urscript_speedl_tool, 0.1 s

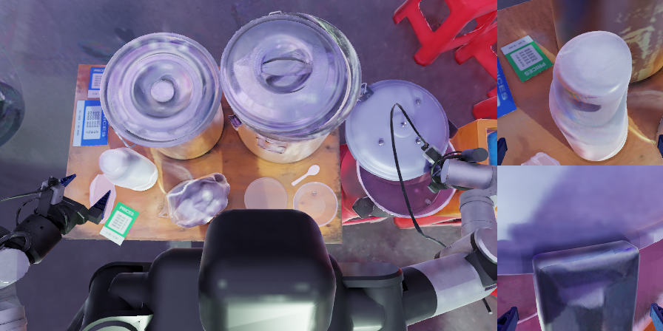R 649 1132 184, 24 94 22, 70 -33 63, 89. L -416 905 113, 33 59 74, 91 0 -41, 103. Camera 1151, 0 98 18, 100 0 0

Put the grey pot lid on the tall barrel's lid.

speedl(in_tool([0.002, 0.005, 0.000, 0.02, -0.04, -0.01]), a=5) # right
rq_move(134) # right
speedl(in_tool([0.000, 0.000, 0.000, 0.00, 0.00, 0.00]), a=5) # left
rq_move(0) # left
